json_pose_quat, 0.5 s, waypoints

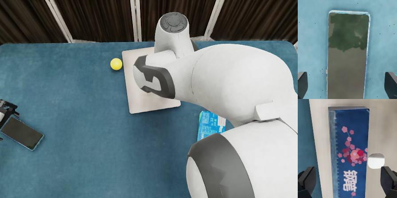R 595 -51 100, 14 3 -99, -21 98 0, 70. L 315 477 110, 0 -1 -100, -94 35 0, 85. Camera 160 -38 866, 37 4 -93, 9 -100 -1
{"right": {"position": [0.595, -0.051, 0.100], "rotation": [0.071, -0.107, 0.992, 0.006], "gripper": 0.070}, "left": {"position": [0.315, 0.477, 0.110], "rotation": [0.003, 0.570, -0.822, 0.001], "gripper": 0.085}}

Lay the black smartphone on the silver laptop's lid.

{"right": {"position": [0.592, -0.051, 0.112], "rotation": [0.067, -0.106, 0.992, 0.007]}}
